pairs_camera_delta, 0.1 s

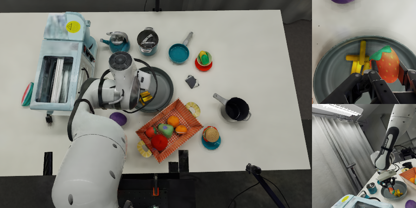R -113 -61 856, -2 20 98, -57 -81 15, 34. Camera 920, 1 -20 -98

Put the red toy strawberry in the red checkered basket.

position x=+3 y=+4 z=-6 rotation rx=-0.7 ry=+0.6 rz=-0.2 grip=-34
